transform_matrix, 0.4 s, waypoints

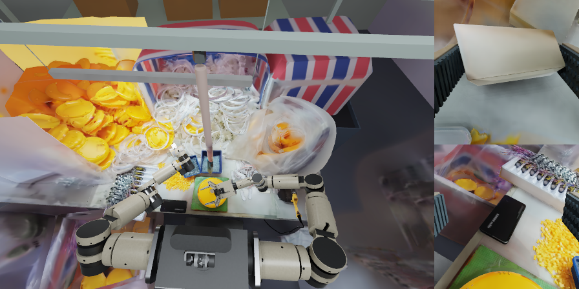R 259 51 211, -26 89 -38, 88 38 28, 74. L 618 298 46, 47 35 -81, 59 -81 0, 64. Camera 33 -43 1219, 48 3 -88, 6 -100 0
right matrix: -0.389 0.884 -0.260 0.259 0.261 0.377 0.889 0.051 0.883 0.278 -0.377 0.211; gripper: 0.074
left matrix: 0.655 0.589 0.473 0.618 0.475 -0.808 0.347 0.298 0.587 -0.003 -0.809 0.046; gripper: 0.064

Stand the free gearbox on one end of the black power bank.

right gripper: 0.075
left matrix: 0.805 0.350 0.479 0.587 0.279 -0.936 0.214 0.307 0.524 -0.039 -0.851 0.076; gripper: 0.043
